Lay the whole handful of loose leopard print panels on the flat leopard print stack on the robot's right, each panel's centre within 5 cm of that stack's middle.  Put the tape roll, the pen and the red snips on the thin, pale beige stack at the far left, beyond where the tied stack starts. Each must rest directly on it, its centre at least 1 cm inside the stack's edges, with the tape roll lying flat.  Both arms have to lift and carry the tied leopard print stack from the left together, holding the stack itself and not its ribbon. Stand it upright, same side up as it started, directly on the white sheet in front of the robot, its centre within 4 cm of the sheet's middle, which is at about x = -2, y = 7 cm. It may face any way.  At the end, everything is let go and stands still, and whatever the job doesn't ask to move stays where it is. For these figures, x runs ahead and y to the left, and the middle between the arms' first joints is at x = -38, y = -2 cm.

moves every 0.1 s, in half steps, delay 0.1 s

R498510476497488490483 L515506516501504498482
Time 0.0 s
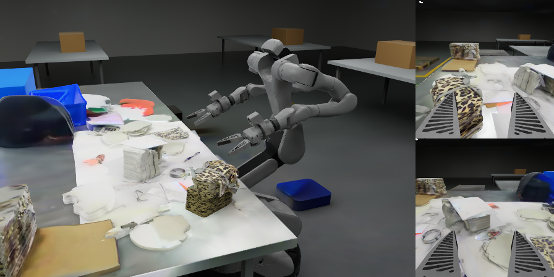C520 R472663754414537465462499592119e628622793 L514661636410531469467497594119e670618690

R498520454495474479483 L528510534499506497482
R494518442494470476474 L536516541499508497473
R489514438493470478484 L540520542500510496483
R489512438492468480475 L537524544500510494477
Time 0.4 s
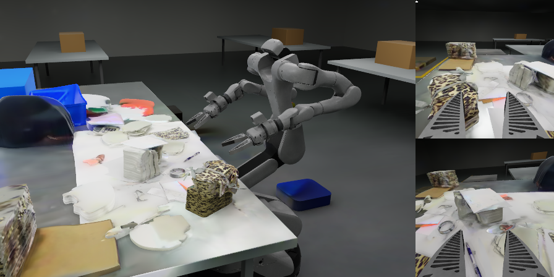C520 R473668746428548450448509585086e615637796 L519662642409532473471497596085e673609690

R488512440492468480484 L534528542500510494486
R488514440493470478475 L525534541500510494484
R488514440494472476484e323546552 L522538540500510494492
R492516440495476473479e330508591 L513542539500510494491
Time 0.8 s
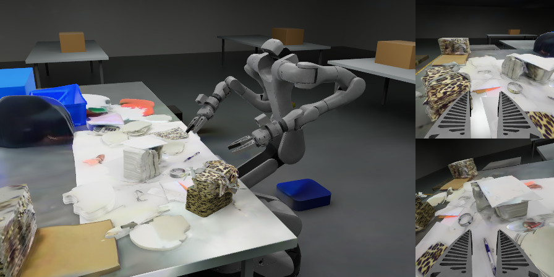C520 R473673733450555433433525570050e586655801 L525668649409535479477498597059e676599690

R497530444501480468488e334482599 L508546535501510492495
R505536440502486460485e337474579 L505546534503510492493
R513542435505490453492e342476548 L503546531502510494500
R505530457505494463500e380472541 L501530520500506496500
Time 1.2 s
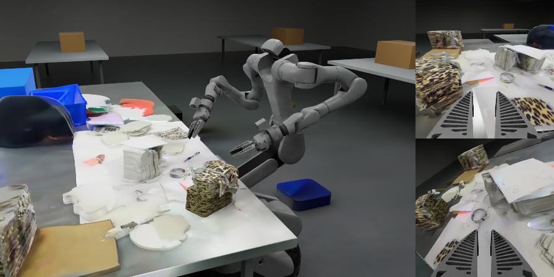C520 R475677722467559427432539562025e563655812 L527677656410540486484498599048e677600687

R505530457506502462495e392462545 L499528519500506496500
R504532455508506460495e402454547 L502540524500510494500
R504534455507510462492 L501552526501514492494
R499528457506510466500 L499552521501514492494
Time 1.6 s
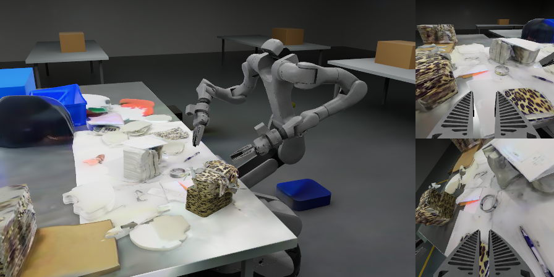C520 R481683710487568428445556562016e544650819 L528684661411544491490498599046e676603684

R506522449504508465494e421466505 L493552512499516491500
R503520446504508465500e420468498 L489552507500518489500
R494518453505510468500 L487548501501518492500
R494512453504510472500 L487540500500516494500
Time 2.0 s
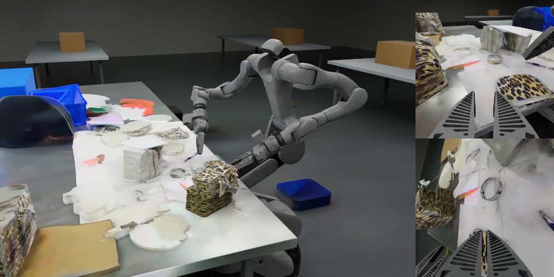C520 R487690699504572430465566566007e530645819 L527695663414550502501499600041e674610678

R495506462501506481500e457488484 L489528500500510496500
R496510471500504489493e468482499 L491520501500508496500
R490516481501504496493 L494518500500506496500
R496516482500502496500 L496514500501506498500
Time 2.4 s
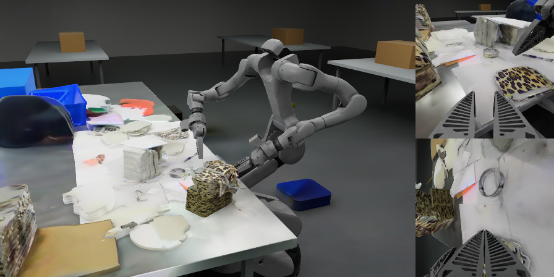C520 R488693693511572431477569568000e523644815 L526701663416554508509499600041e672616672

R500514483e485490501 L496512500501504498500
R500512487501502498500e482484508 L496510499501504498500
R489508494 L497508501
R492508493501502498500 L498506499
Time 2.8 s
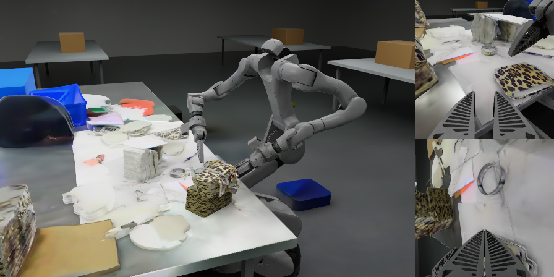C520 R489697690512572431479570569000e521643815 L525703663417555511511498599041e671618669

R499508491 L497506501501502498500
R501506492e486488503 L497506501
R503508491499500497500e485486505 L496506500500504500500
R489504496 L498504499
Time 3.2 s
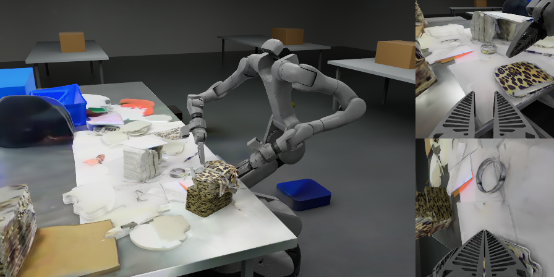C520 R490699688514571431481570569000e520642814 L525704663418556512513498599041e670619668

R490502498
R496502500 L496498500
R496500500 L497498501
R496502500 L497498501
hold
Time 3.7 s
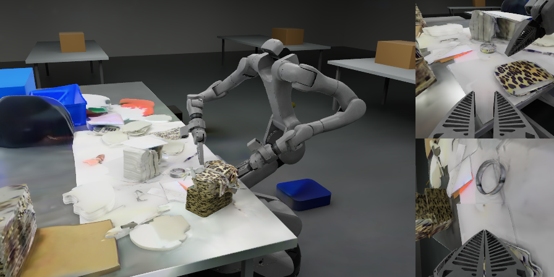C520 R489699688514571431481570569000e519641814 L525705662418556512514498599041e670619667

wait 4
L500502500
L500508500
L500508500
L500508500
L500508500
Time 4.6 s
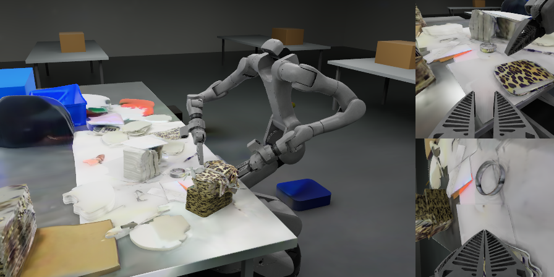C520 R489699688513571431481570569000e519641814 L525706663418555513514498599041e670620667

L500508500
L499508497
L500510496
L501510498
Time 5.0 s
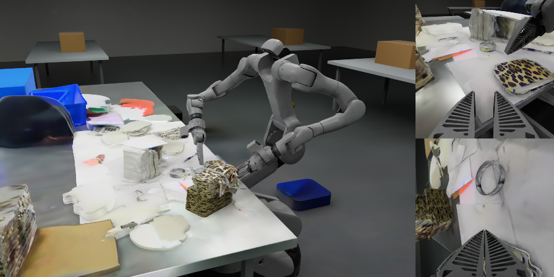C520 R489699688513571431481570569000e519641814 L525707663418555513514497599041e669621667

L501508498
L500500500
hold
hold
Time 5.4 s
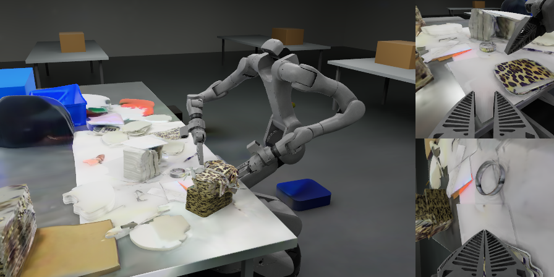C520 R489699688513571431481570569000e519641814 L524707663417555513514498599041e669621667

L503504499
L505508498
L507512498
L507512498
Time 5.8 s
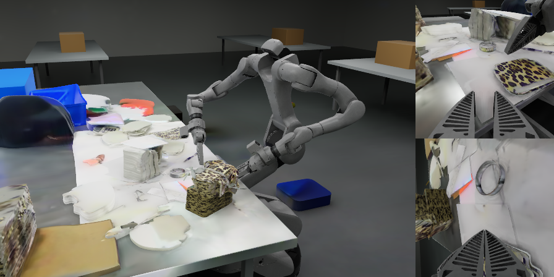C520 R489699688513571431481570569000e519641814 L524708663417555513514498599041e669621667

L507510498
L507510498
L507510498
L507510498
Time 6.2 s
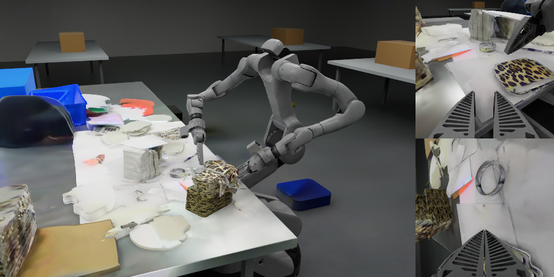C520 R489699688513571431481570569000e519641814 L524708663417554513514498599041e669621667

L507510498
L507510498
L507510498
L507510498
R500504500 L507510498
R498508499 L507510498
R500510500 L507510498
R503506499 L507510498
R504506500 L507510498
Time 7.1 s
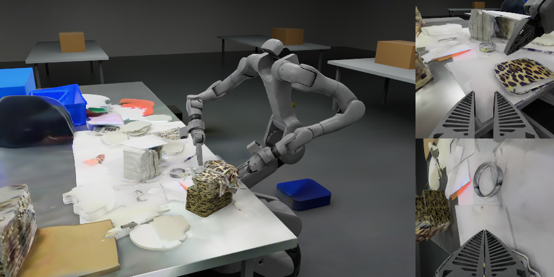C520 R487700688512571431481570569000e519641814 L524708663417554513514498599041e669621667

R506510500e492492504 L507510498
R506512500e492492504 L507510498
R493504502 L507510498
R496504499 L507510498
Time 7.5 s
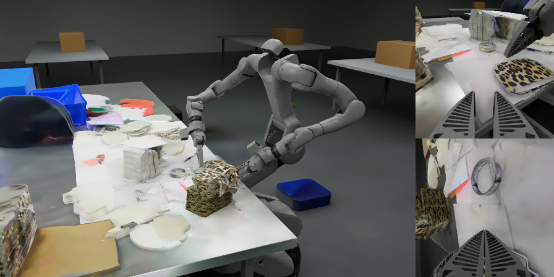C520 R488702688513571431481570569000e519641815 L524708663417554513514498599041e669621667

R500508500 L507510498
R501510498 L507510498
R503508499 L507510498
R507506498 L507510498
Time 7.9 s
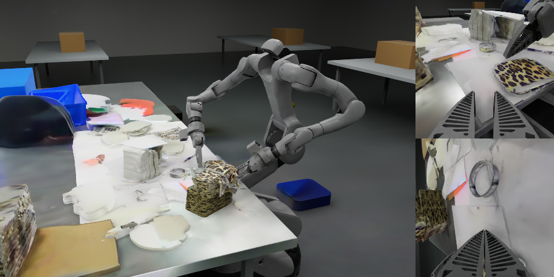C520 R487704688513571431481570569000e519641815 L524708663417554513514498599041e669621667

R507508498 L507510498
R509510499 L507510498
R509510499 L507510498
R511508500 L507510498
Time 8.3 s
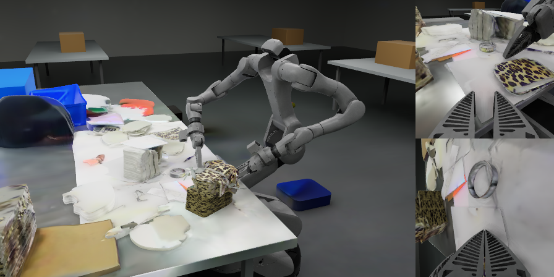C520 R486705688512571431481570569000e519641814 L524708663417554513514498599041e669621667

R513508500 L507510498
R512508502 L507510498
R512510502 L507510498
R510510502 L507510498
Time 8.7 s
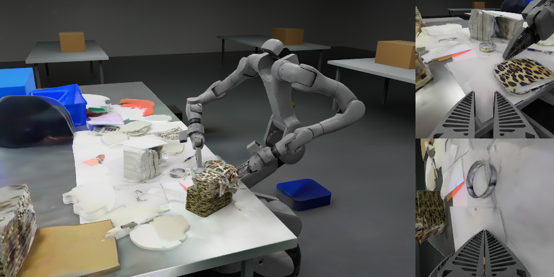C520 R486706688512571431481570569000e519642814 L524708663417554513514498599041e669621667

R511510500 L507510498
R511508500 L507510498
R500500500500500500500 L507510498
L507510498
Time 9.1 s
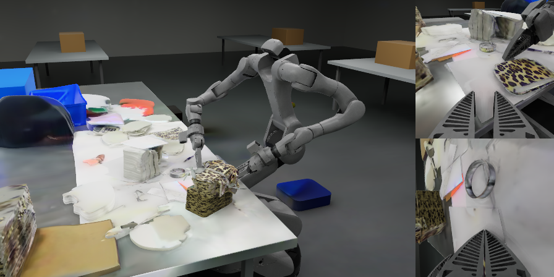C520 R486707688512571431481570569000e519642814 L524708663417554513514498599041e669621667

L507510498
L507510498
R502500501 L507510498
R504498501 L507510498
R518498504 L507510498
R532500505 L507510498
R538502507 L507510498
R537502509 L507510498
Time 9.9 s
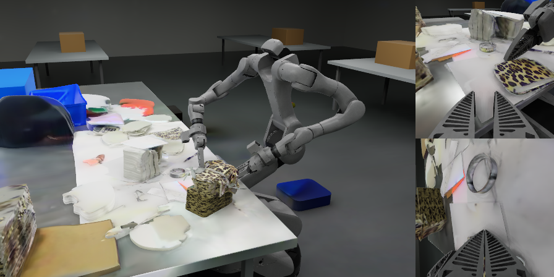C520 R490706688512571431481570569000e521642816 L524708663417554513514498599041e669621667

R534502511 L507510498
R536504511 L507510498
R517472506 L507510498
R499440502 L507510498
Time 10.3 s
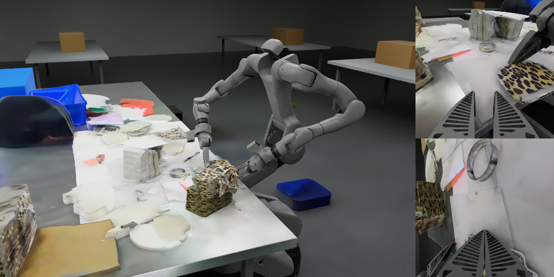C520 R497705690512571431481570569000e524641820 L524708663417554513514498599041e669621667

R492454499 L507510498
R492482497 L507510498
R498494499 L507510498
R499494497 L507510498
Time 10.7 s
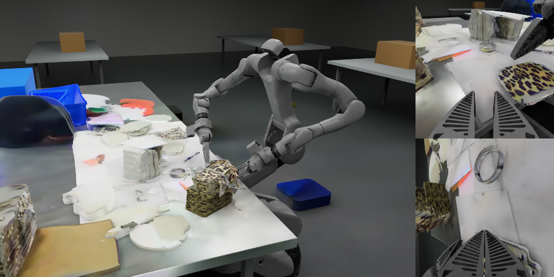C520 R496699690512571431481570569000e523639821 L524708663417554513514498599041e669621667

R499496497 L507510498
R499496497 L507510498
R499496497 L507510498
R499496497 L507510498
L507510498
L507510498
L507510498
R519492518489508500514 L506490500502498501500
R536484537477516500508 L506470502501494503500
R562506559478518496511 L499454504501494503500
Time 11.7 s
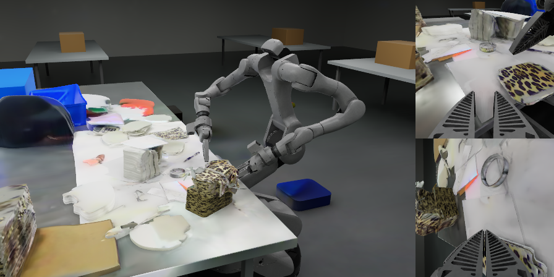C520 R496694690508566425483575564005e526635826 L525706663417554512513498599041e670620668

R568514563481518495505 L495450507501494503500
R571512562481518495510e576408577 L475456510500492504500
R571512562481516495508e568412559 L457460518500492504500
R566520546488510491500e555450535 L467474509501494503500
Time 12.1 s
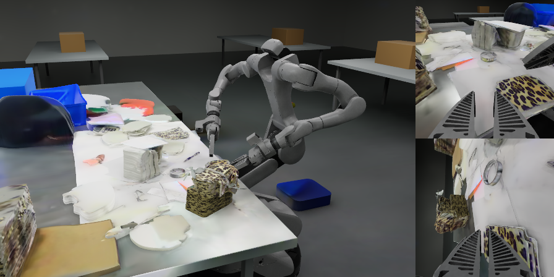C520 R502690699496551414489585551016e540620843 L521697666415552509509497600041e671619671

R568522542489508490508e554464526 L459480506501496503500
R558512538486510493507 L443482515499494502500
R556512540486512493500 L432478518499494504500
R552508538486514493508e614512510 L429478512499494504500
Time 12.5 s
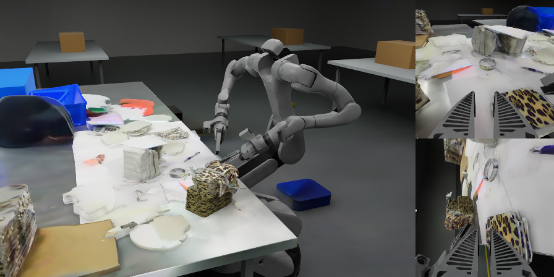C520 R510690705491541409494591541024e552613848 L512693670414551506505497600041e665627672

R546504538485514494508e625518503 L426480509499494504500
R543498535482514496500 L426478509499494504500
R541500534482514496508 L425486500499494502495
R539506533484514496507 L424494493499494497495
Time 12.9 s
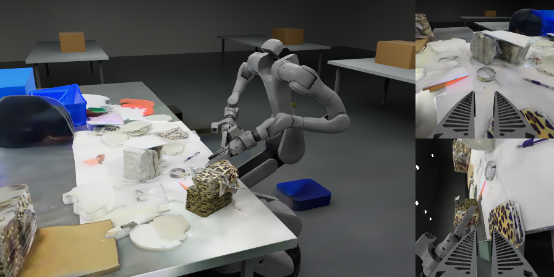C520 R518689712483529406499595530033e571614849 L498690673413549503502497600040e653641672

R534510534484514498500 L424498491499492497500
R531522531483514500507 L423502483500492496500
R526536529484514503507 L425508477500492494500
R514534524486512503500 L430506476500494494500
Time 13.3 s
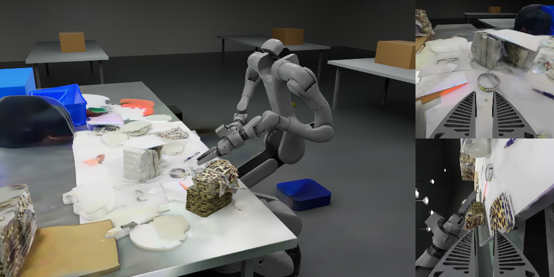C520 R525692718474517405502598518041e582615847 L484692672415553499497497600036e635654672

R505520515492508504500 L452502485
R505520510494506504505 L462502486499496497500
R508526507492506504505 L466508489500496496500
R506526507493506502500 L466506488500496496500
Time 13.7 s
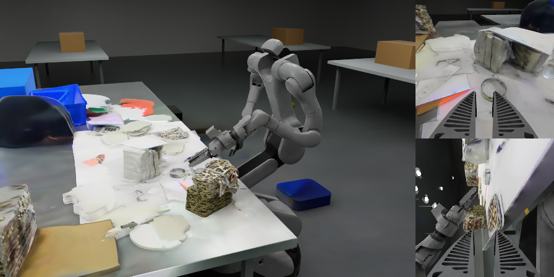C520 R527697721468510406501599511045e588620843 L475693669417556497494497600036e621660671

R502520505495504502500 L470502489
R507516505497502503500 L477502492501498498500
R508514503497502503500 L483504494
R508512501 L486504493499498497500
